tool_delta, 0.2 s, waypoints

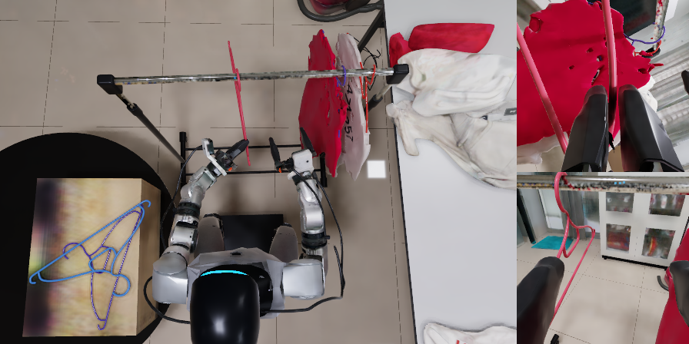R 107 955 270, -32 9 94, 95 2 32, 77. L -8 1054 278, 74 -2 67, 33 -87 -38, 5. Camera 1863, 3 98 18, 100 -3 0

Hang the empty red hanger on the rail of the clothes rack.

R500499500501500500500 L501500500500501500529
